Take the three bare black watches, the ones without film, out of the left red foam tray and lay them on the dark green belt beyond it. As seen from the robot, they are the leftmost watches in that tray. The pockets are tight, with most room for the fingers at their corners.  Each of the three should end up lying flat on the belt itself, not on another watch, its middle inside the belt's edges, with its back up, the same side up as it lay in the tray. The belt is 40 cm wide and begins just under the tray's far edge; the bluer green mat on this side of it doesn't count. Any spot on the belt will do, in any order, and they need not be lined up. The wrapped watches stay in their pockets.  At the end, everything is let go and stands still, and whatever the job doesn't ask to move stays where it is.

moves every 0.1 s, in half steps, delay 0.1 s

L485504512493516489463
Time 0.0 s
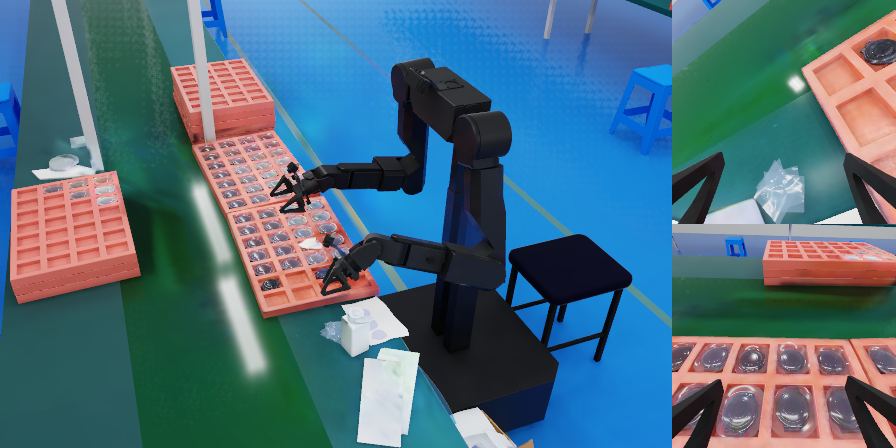C533 R450771692412534466463498593099e558771746 L490774590425561476503540592099e601765595

L473510522489530479462
L456508522484540475475
L455514520481542472500
L456522520479542469500
L458522521481540470500
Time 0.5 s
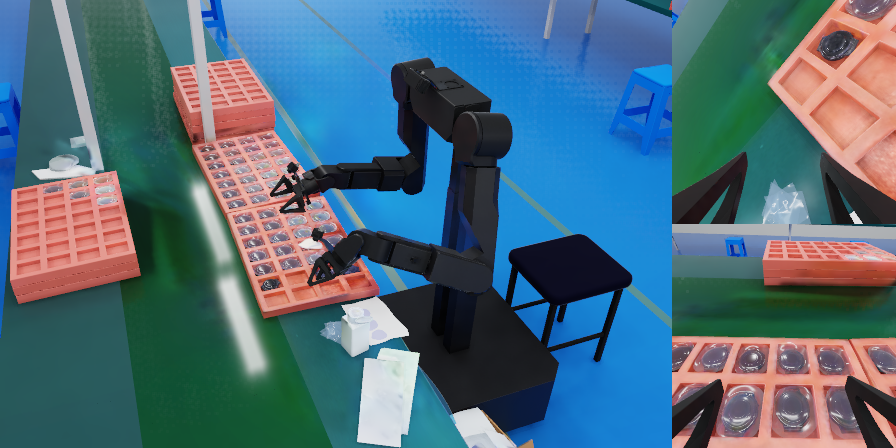C533 R450771692412534466463498593099e558771746 L482775598432572491538546580061e588760585

L456520520481540470500
L457522518481540470500
L455522518481540470500
L458522521481540470500
L456522529482540468500
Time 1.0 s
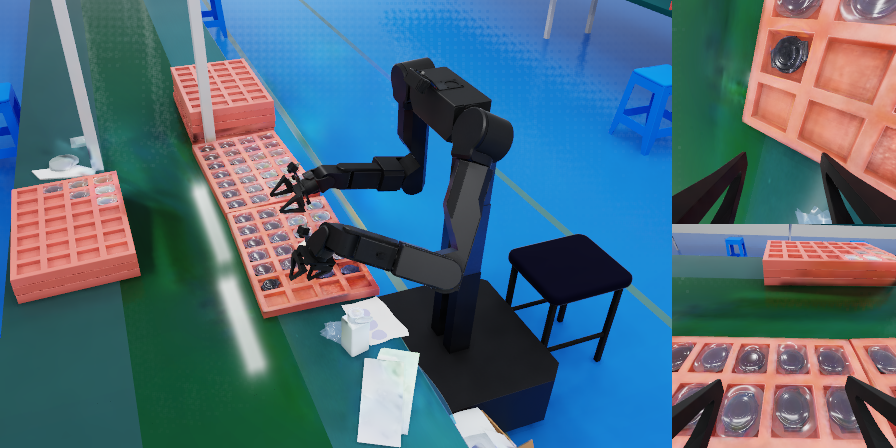C533 R450771692412534466463498593099e558771746 L472779606450587500576544549061e566749577

L454520532484542469500
L451520529484540469500
L455520524482538468500
L456522527482540468500
L456524527479540469500
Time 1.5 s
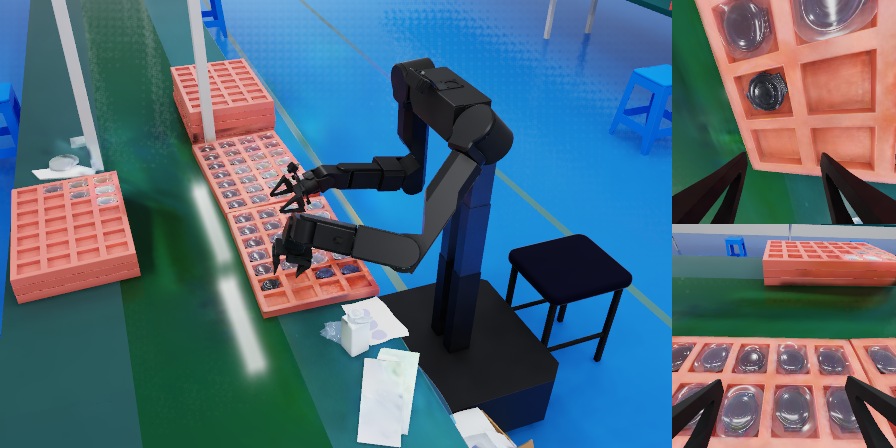C533 R450771692412534466463498593099e558771746 L463781614471596502595528512061e542736579

L459524525479538469500
L461524524479538469500e377364587
L472524511482528474500e403380586
L476520483476518485500
L492518482488504491500
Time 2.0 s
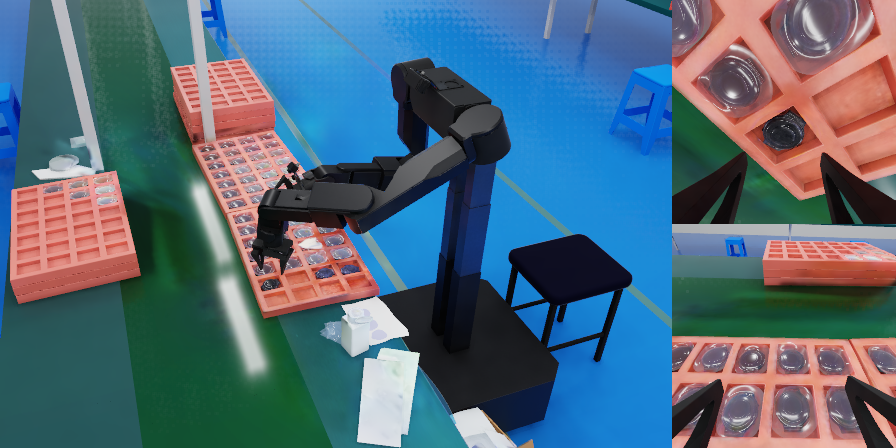C533 R450771692412534466463498593099e558771746 L452786623494600494596505472061e513709597

L504514482493498495500
L503506491
L504504495
L504504495
L504504495
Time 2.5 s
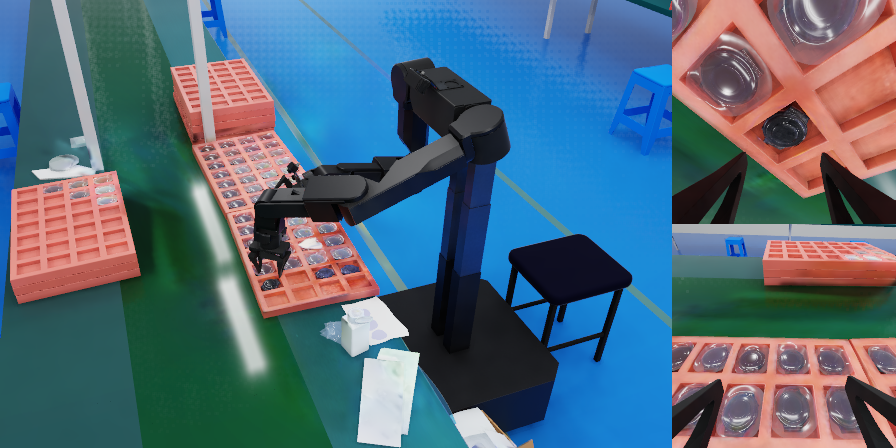C533 R450771692412534466463498593099e558771746 L451788622496599490595501470061e510705602

L504504495
L502504494
L501504496
hold
hold
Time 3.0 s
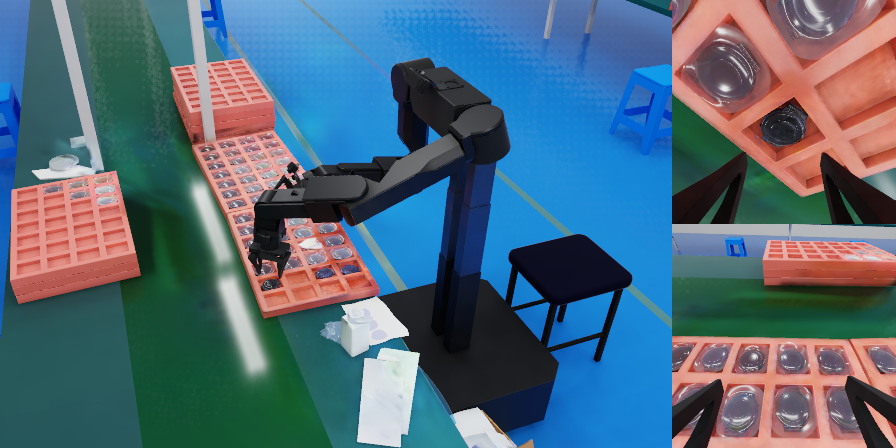C533 R450771692412534466463498593099e558771746 L451788621496599490596501471061e510705602

hold
L501508503498498499492
L500514506498496499492
L500524511501498498494
L498528518
L499522508
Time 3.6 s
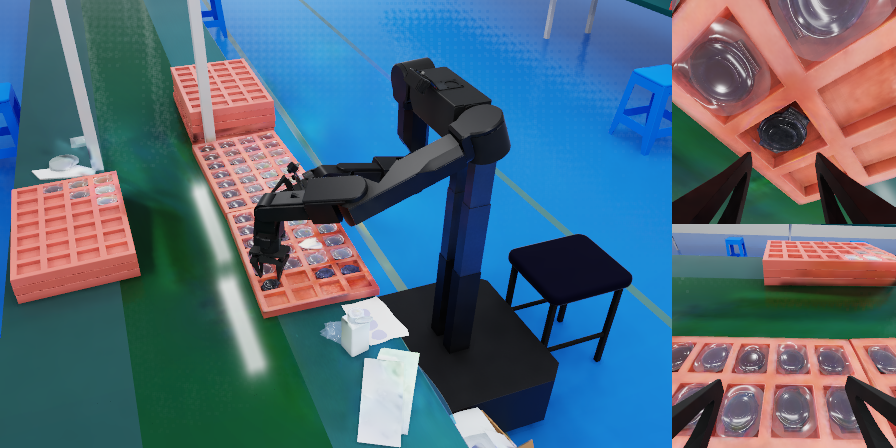C533 R450771692412534466463498593099e558771746 L451791621497600491596501474052e510706604

L501516503
L501508503
L500502506
L498502510
L500502513
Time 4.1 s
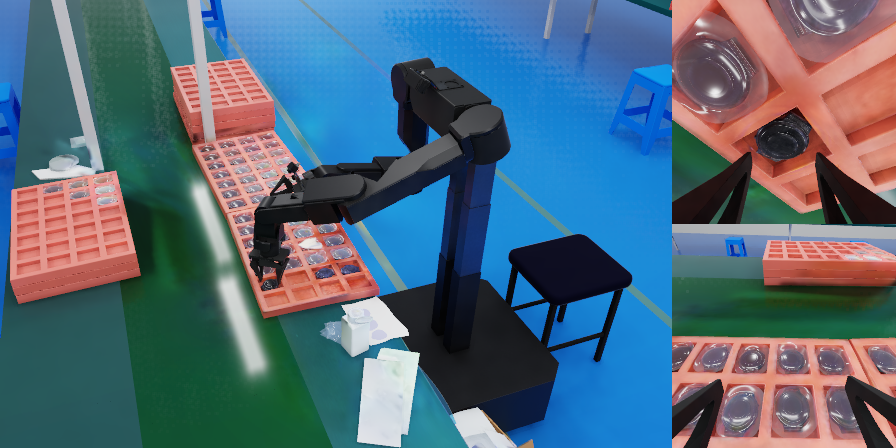C533 R450771692412534466463498593099e558771746 L451793620497599490597500474052e509706606

L498502510
L499500508
hold
hold
hold
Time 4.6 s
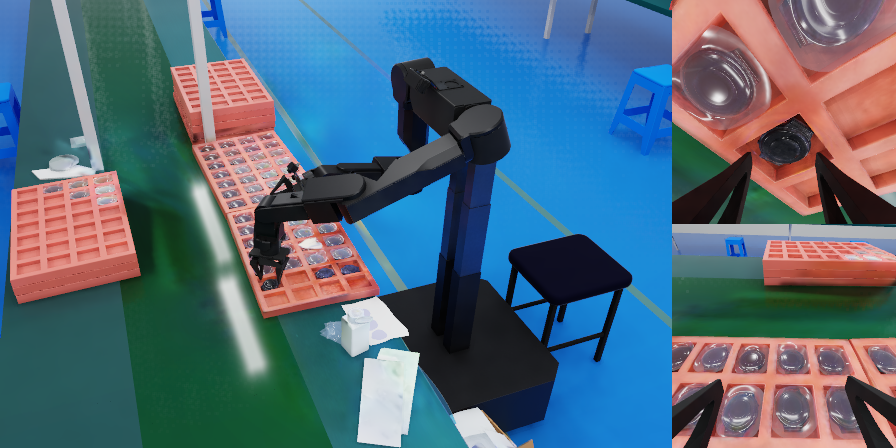C533 R450771692412534466463498593099e558771746 L451793622497599490596500473052e509707607

L501506498
L501510498500502500500
L503514497
L501516498
L500516500
L500514500
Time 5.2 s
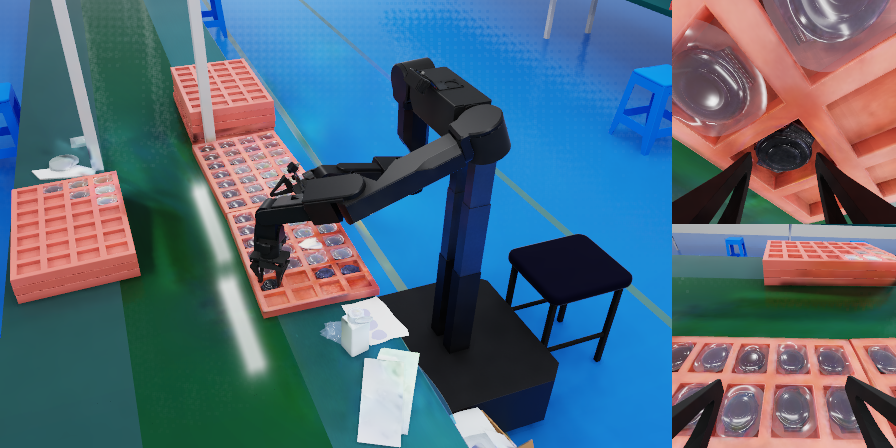C533 R450771692412534466463498593099e558771746 L451796621497599490596501472052e509707608

L501508498
L501504498
hold
hold
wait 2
L498500499500500500478
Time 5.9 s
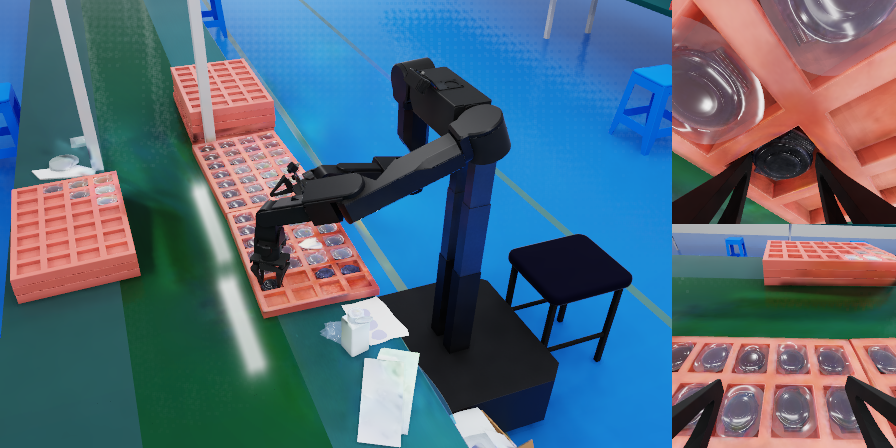C533 R450771692412534466463498593099e558771746 L451798621497599490596500472052e509708610

L498500499500500500478
L499498497500500500485
L499498497500500500485
L498498499500500500485
L499492496
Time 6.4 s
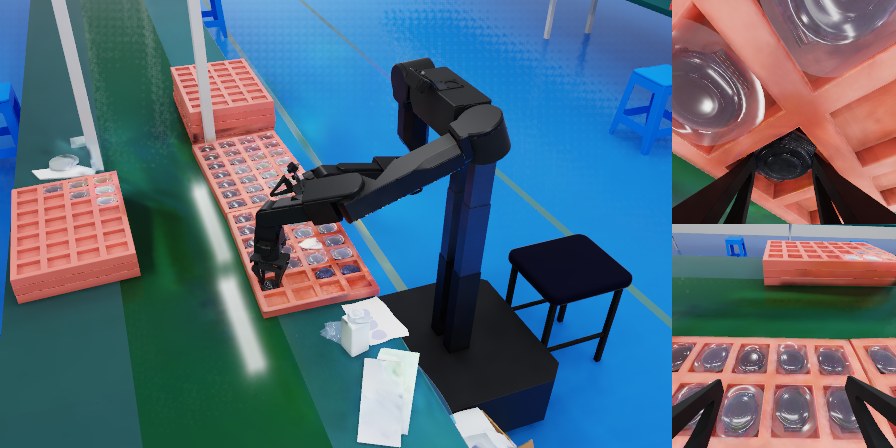C533 R450771692412534466463498593099e558771746 L451798621497599490596500472046e509708610

L500486494
L499480496
L500476500
L499460497504502501490
L496444494504506501490
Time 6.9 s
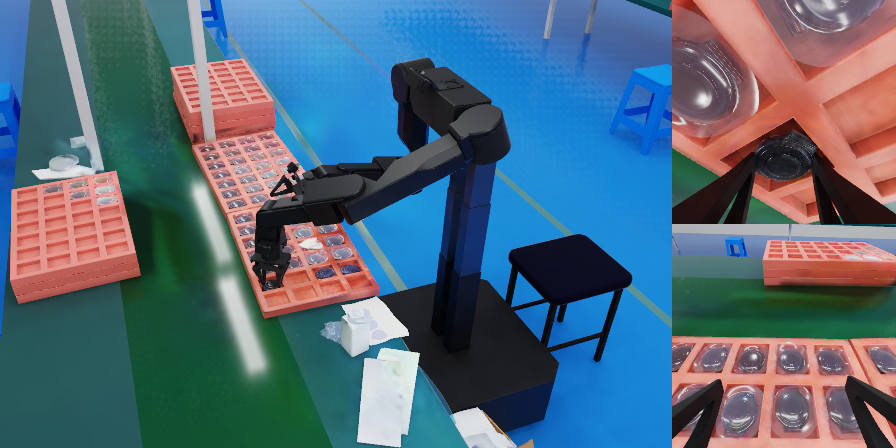C533 R450771692412534466463498593099e558771746 L452796620498599488596499472046e509707607

L492440459505512504490
L488446428502518505490
L494464376494522506490
L501480358494524504490
L507492362496524501490e513456452
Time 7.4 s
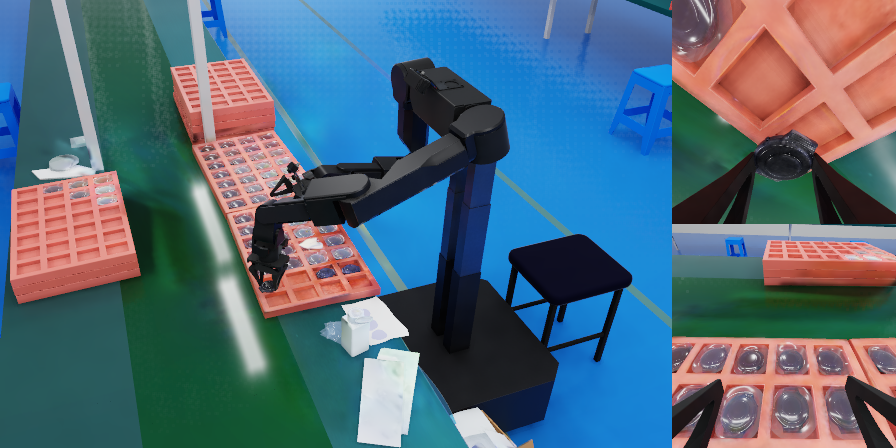C533 R450771692412534466463498593099e558771746 L452788604495600492592501461046e511699596

L507498369494522500490e512468466
L503516393494520500490
L502534413496514501490
L505548440496508501490
L513562469497504497490
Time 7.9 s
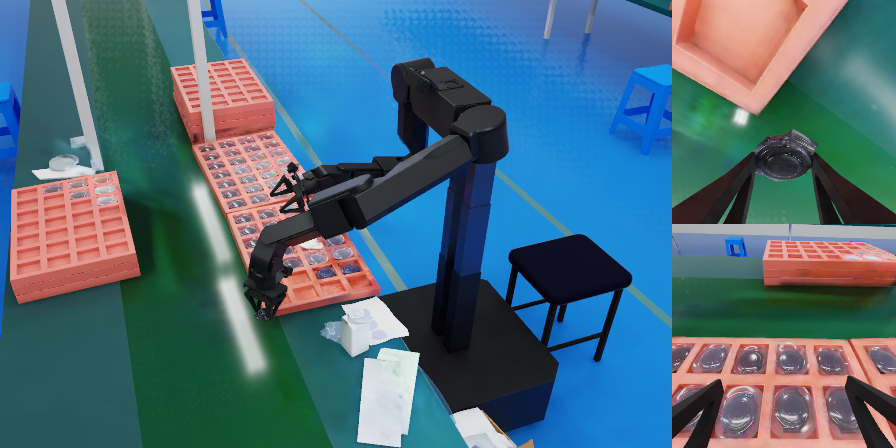C533 R450771692412534466463498593099e558771746 L451791579492599491583502444046e513696591

L508552495
L500534506
L496510499
L498500489
L501500492
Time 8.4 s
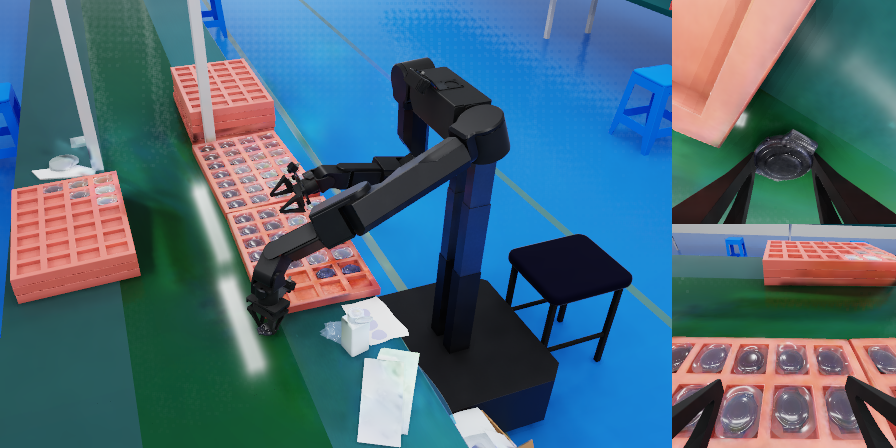C533 R450771692412534466463498593099e558771746 L452800578493599491582500442046e513704596

Le505504491
Le505504491
L502504511506496500490
hold
hold
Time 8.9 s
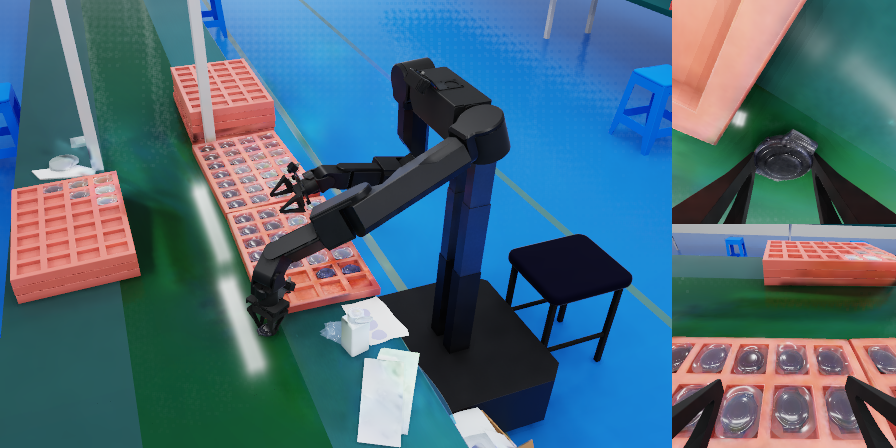C533 R450771692412534466463498593099e558771746 L452800577493599490582500442046e513705595

hold
L501500498500500500517
L500500500499500502517
L503500499500500500515
hold
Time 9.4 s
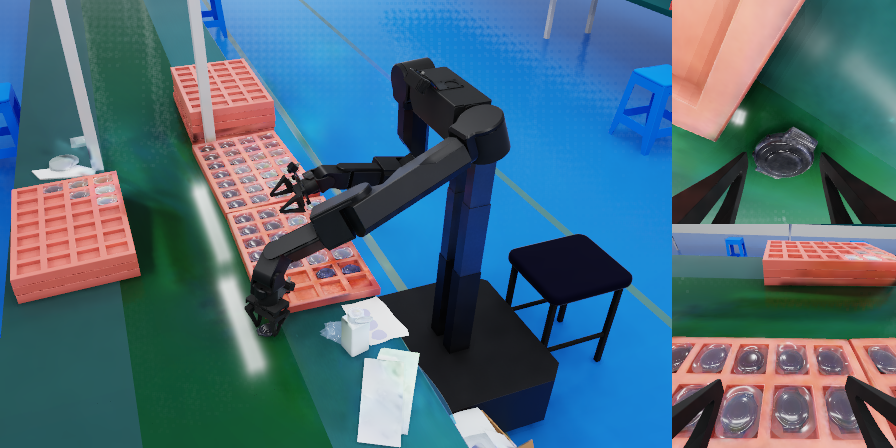C533 R450771692412534466463498593099e558771746 L452800577493599490582500443060e513705595

hold
hold
hold
L500492500
L501482498
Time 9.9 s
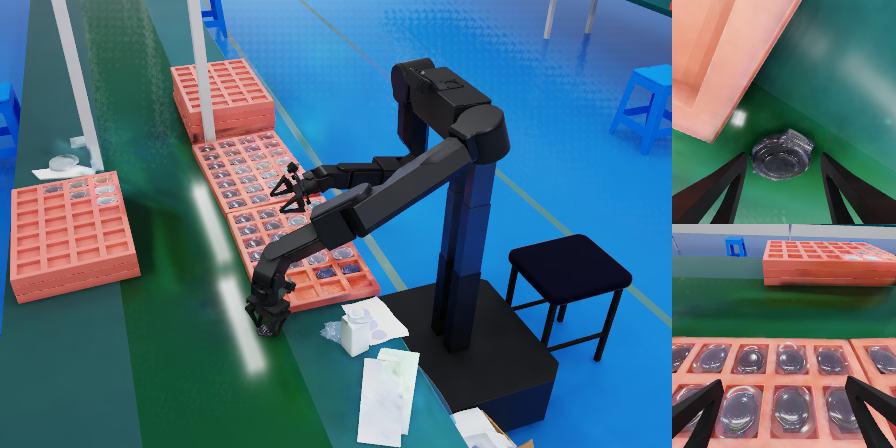C533 R450771692412534466463498593099e558771746 L453800577493599490582500442061e514704594

L499460496
L494438498
L502420524505500504500
L517416553508500501500
L545442599511504498500
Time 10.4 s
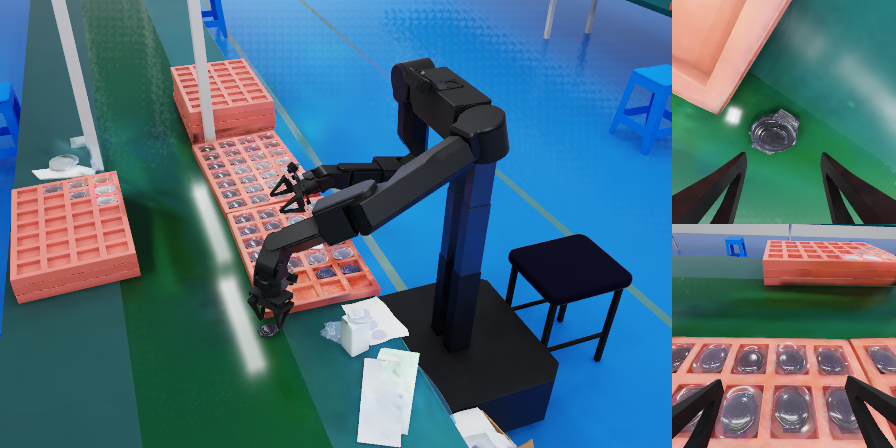C533 R450771692412534466463498593099e558771746 L456791577495599489584498445061e516698585

L558468627511504500500
L572488647514506497500
L580502644515504495500
L581506636515502495500
L576500630516500497500
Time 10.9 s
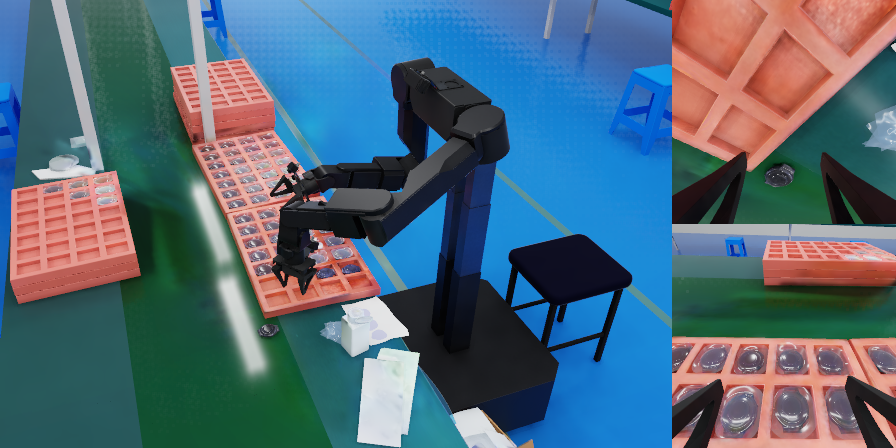C533 R450771692412534466463498593099e558771746 L472784603498600493585498447061e525700575

L565496615513500498500
L555500612515500499500e520568516
L540502585506502500500e495514515
L531504560502502501500
L526510539
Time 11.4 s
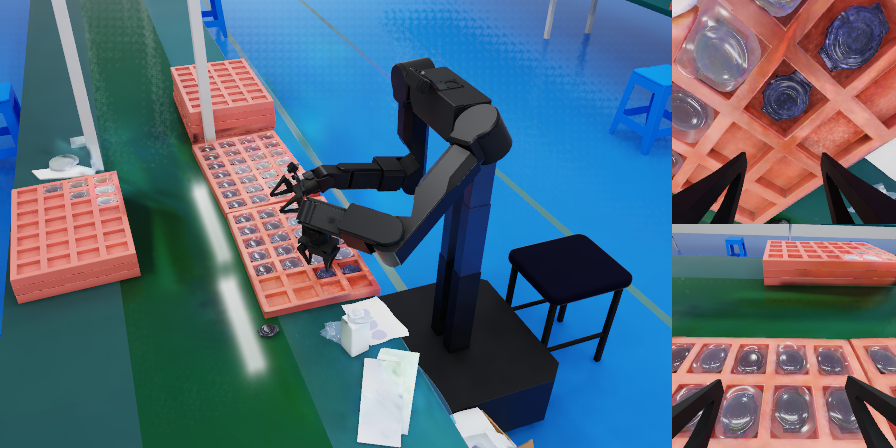C533 R450771692412534466463498593099e558771746 L488785628500600502586501449061e531718576

L512510526e483478507
L506506519e483478505
L499496504
L490490503
L492492504
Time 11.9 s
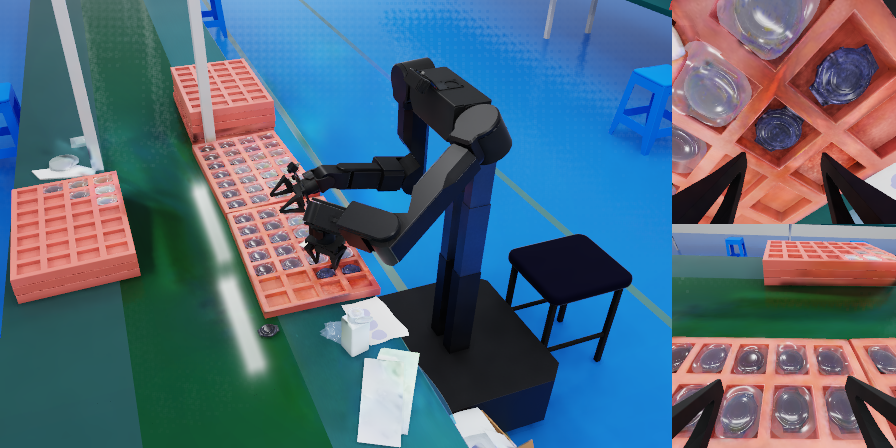C533 R450771692412534466463498593099e558771746 L492788632502600502586500449061e529716576

L492492504
L492492504
L494494504
L496496505
hold
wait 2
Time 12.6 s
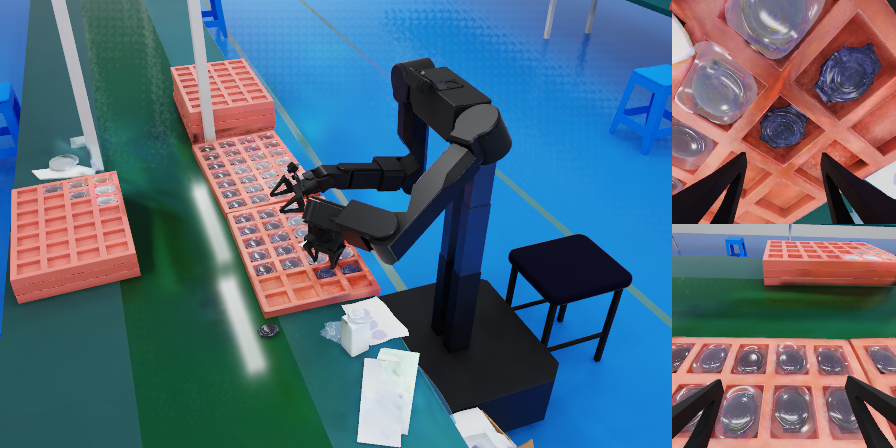C533 R450771692412534466463498593099e558771746 L491787633501600502586500448061e528715577

hold
Le488472498
Le475446499
L502498490e470428502
L503502492e470430506
L508506495e467426514
L503502497e469428516
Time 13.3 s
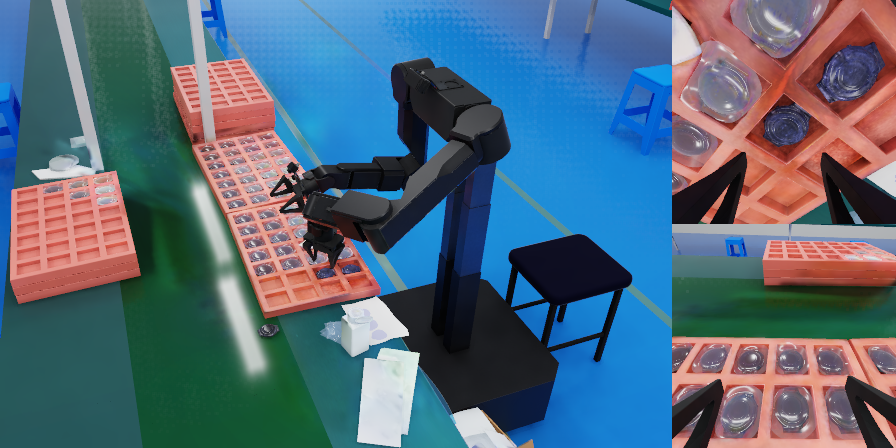C533 R450771692412534466463498593099e558771746 L490787633500600502586501448061e524705577

hold
hold
L503506497
L499502496
L497498497
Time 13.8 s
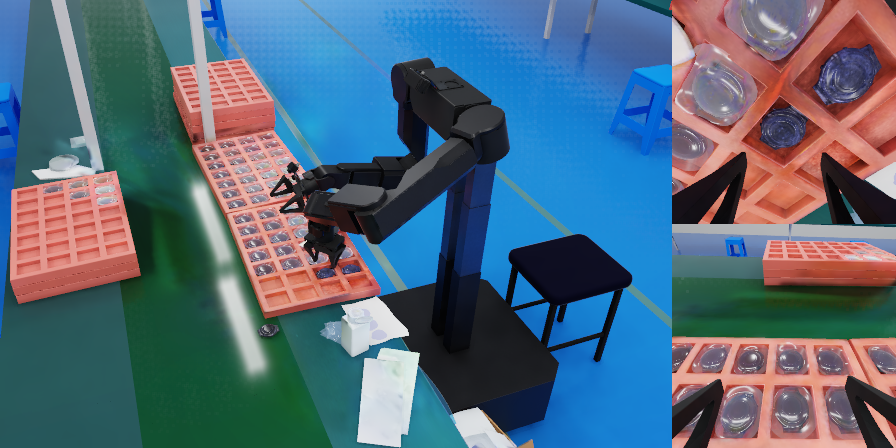C533 R450771692412534466463498593099e558771746 L491787633500600502585500448061e521698579

L498498499
hold
hold
hold
hold
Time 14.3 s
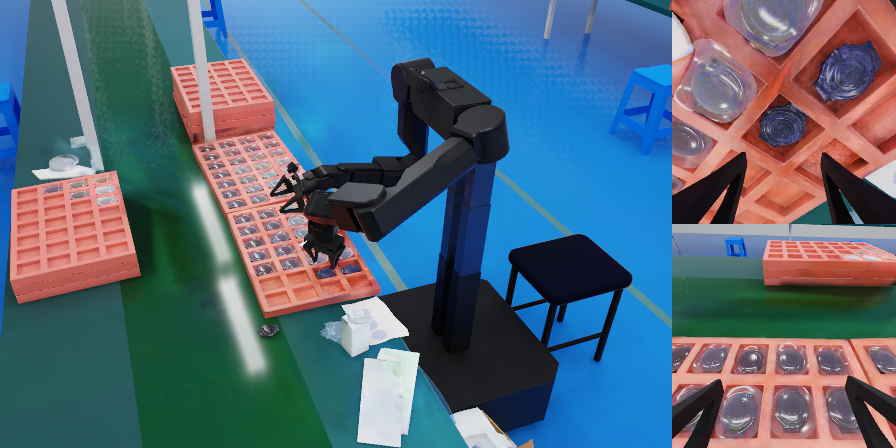C533 R450771692412534466463498593099e558771746 L490787632500600502585501448061e520697579

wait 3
L502510505500498500489
L505520510500498500489
L507530509501498498493
L508538503
L508536496
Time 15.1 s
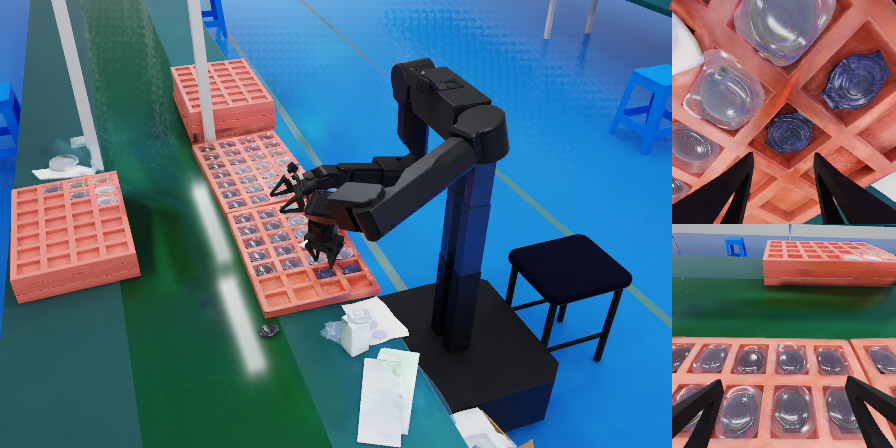C533 R450771692412534466463498593099e558771746 L490788635499600503586502448049e520697580

L502528490
L497518490
L499514491
L501514492
L501512492
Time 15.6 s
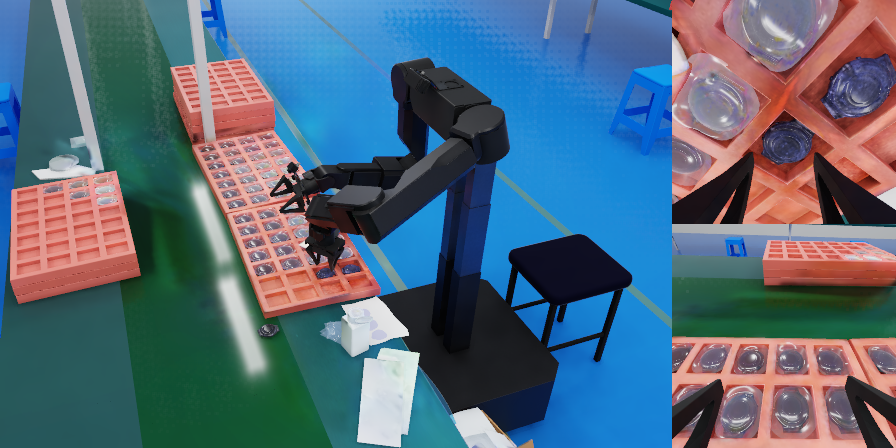C533 R450771692412534466463498593099e558771746 L491791635500600503585502448049e520700581

L501514492
L501512492
L502510494
L499504496
L499502497
hold
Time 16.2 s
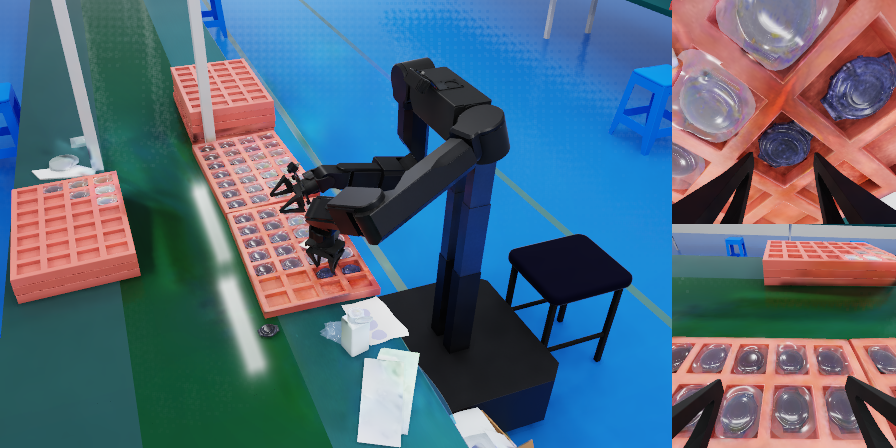C533 R450771692412534466463498593099e558771746 L491793634500600502586501449049e520701581

hold
hold
L501506498
L501510498
L503516499
L503516499
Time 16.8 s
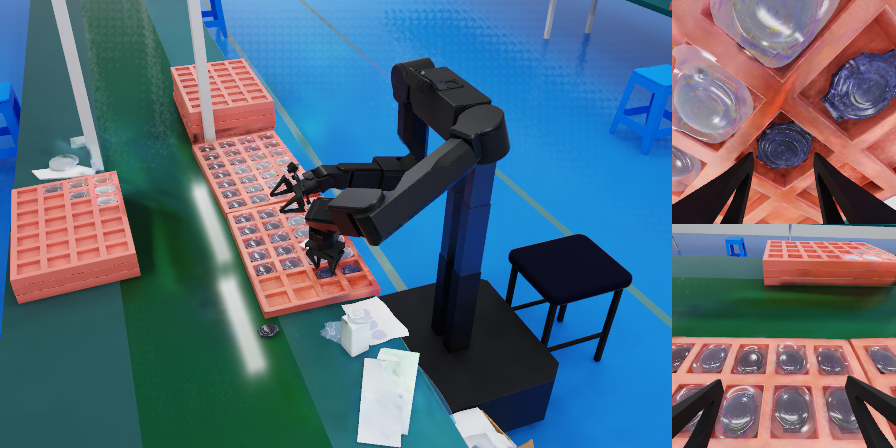C533 R450771692412534466463498593099e558771746 L491794634500600502586501449049e520702581

L502516501
L499514502
L499508504
L501506503
hold
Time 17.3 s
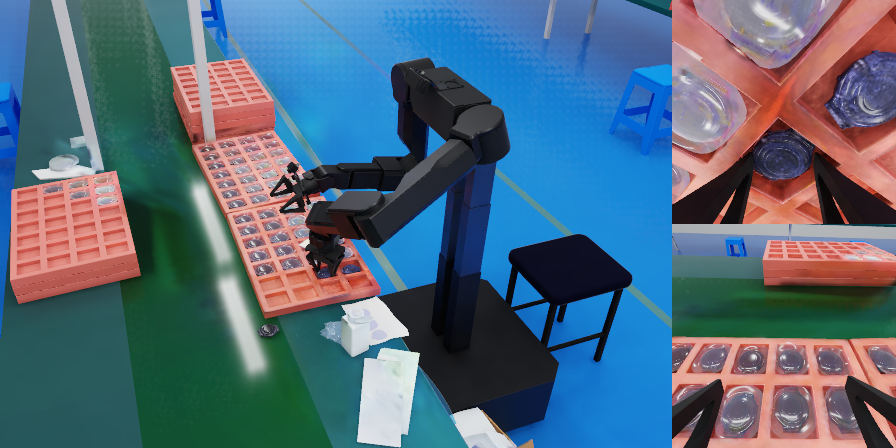C533 R450771692412534466463498593099e558771746 L491797634500600502586501449049e520703582

hold
hold
L499500502500500500480
L499500502500500500480
L502500501500500500484
L502500501500500500484
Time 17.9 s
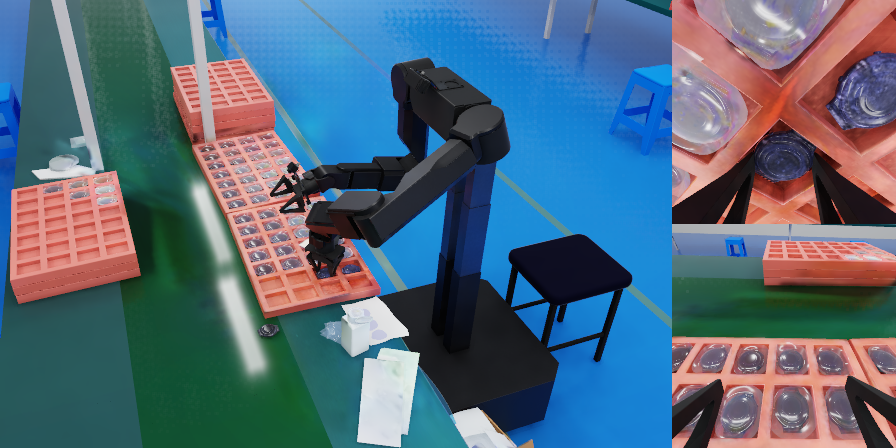C533 R450771692412534466463498593099e558771746 L491797634500600502586501449046e520703582

L502500501500500500484
L501494498
L498488495
L498480495
L499474496
L496458492
L495444490
L479442458501504504490
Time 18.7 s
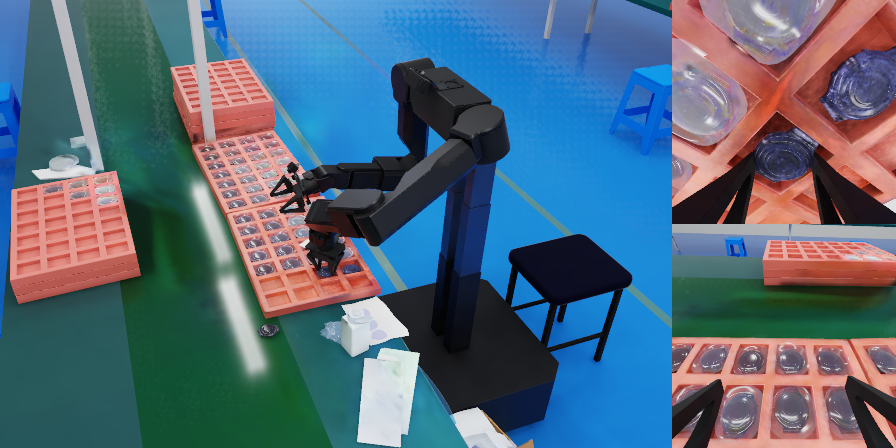C533 R450771692412534466463498593099e558771746 L492794633502600501587499450046e520701581

L464448429500504506490
L448464392497500508490
L439478376497500509490
L437484364495494507490
L438484360495494507490
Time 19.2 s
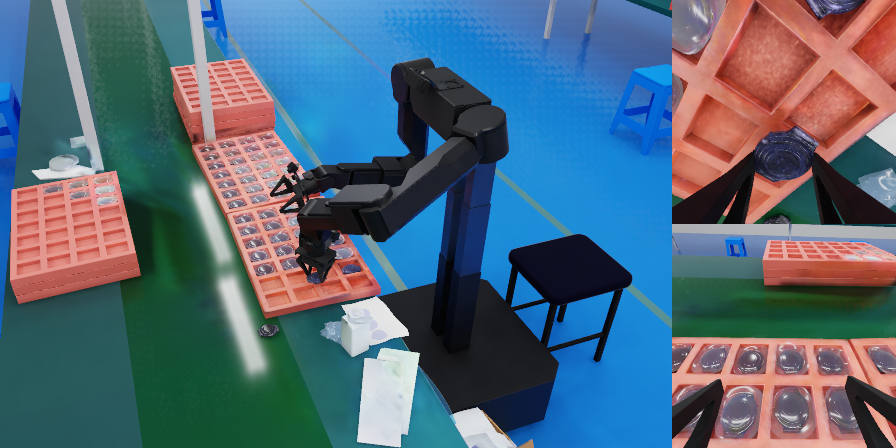C533 R450771692412534466463498593099e558771746 L483788614499600502583502445046e523693574

L437488356493496508490
L440490355494496506490
L441488353494496506490
L438486348491496507490
L441490357491496507490
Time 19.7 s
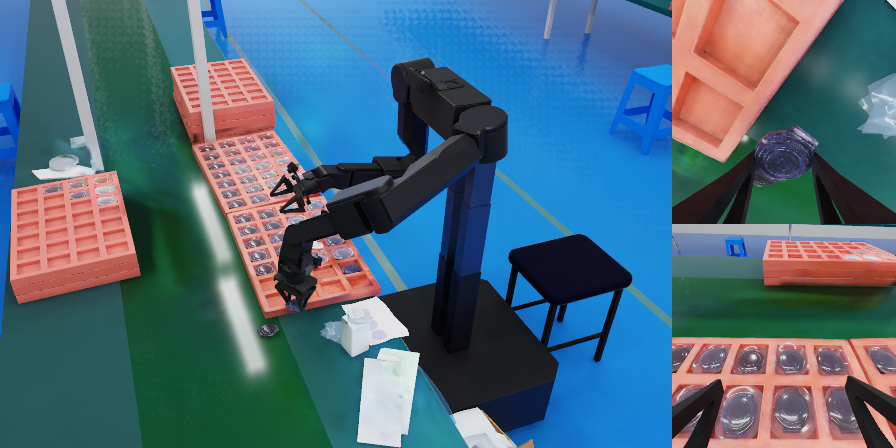C533 R450771692412534466463498593099e558771746 L470788585496600502582505442046e523687573

L441494368491496507490e491526514
L451518399491496507490e491552520
L470548430500490506490
L490562462
L492554474495496502490
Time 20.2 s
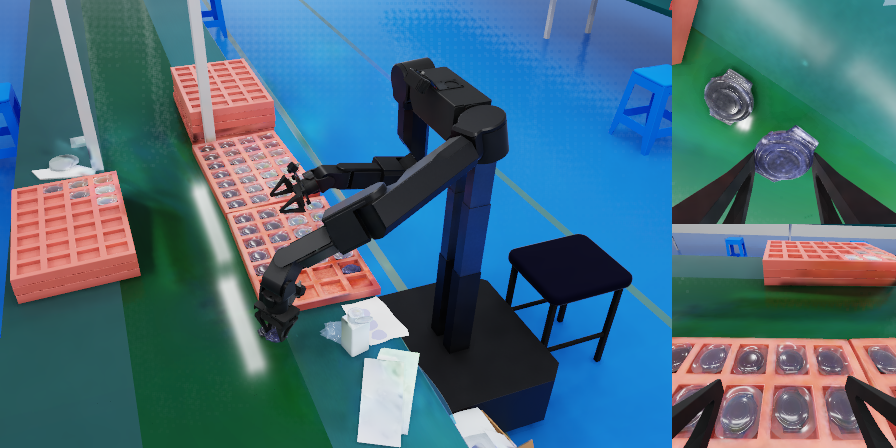C533 R450771692412534466463498593099e558771746 L460790562491600499581507441046e521694578

L494532481497498503490
L500522483e502532511
L498510487e504518501
L496502499503494503490
L497500503
